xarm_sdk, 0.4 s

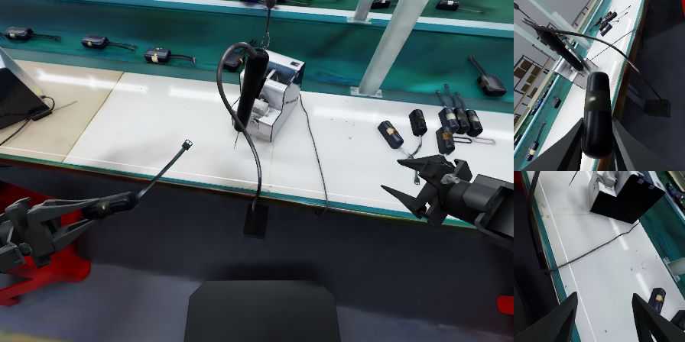R 426 -239 155, 70 47 -54, 72 -52 46, 53. L 361 306 152, 51 -82 -25, -68 -22 -70, 27. Base. Camera 221 25 533, 50 0 -87, 0 -100 0
right.set_servo_cartesian([426.2, -239.2, 155.3, 139.4, -44.5, 84.9])
right.set_gripper_position(455)
left.set_servo_cartesian([360.9, 306.3, 151.7, -109.7, -42.3, -134.4])
left.set_gripper_position(230)
base.move(0.0, 0.0, 0.0)

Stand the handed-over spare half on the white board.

right.set_servo_cartesian([468.5, -293.8, 139.1, 151.7, -47.1, 63.9])
right.set_gripper_position(460)
left.set_servo_cartesian([405.6, 399.6, 133.3, -119.6, -55.5, -107.7])
left.set_gripper_position(123)
base.move(0.0, 0.0, 0.1)
